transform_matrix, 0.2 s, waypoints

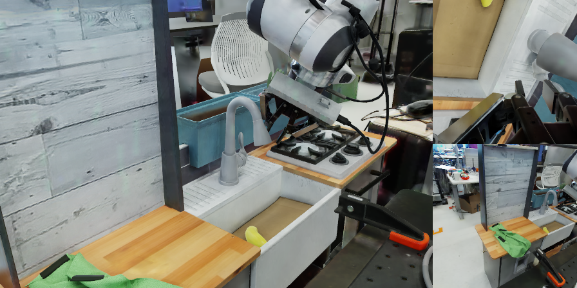R 646 -371 133, 47 -3 -88, 80 43 42, 25. Camera 177 315 445, 63 -68 -38, -73 -68 0
matrix: -0.366 0.802 0.472 0.646 0.903 0.428 -0.026 -0.371 -0.223 0.417 -0.881 0.133; gripper: 0.025

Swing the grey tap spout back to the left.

matrix: -0.388 0.786 0.482 0.642 0.891 0.453 -0.021 -0.310 -0.235 0.422 -0.876 0.144
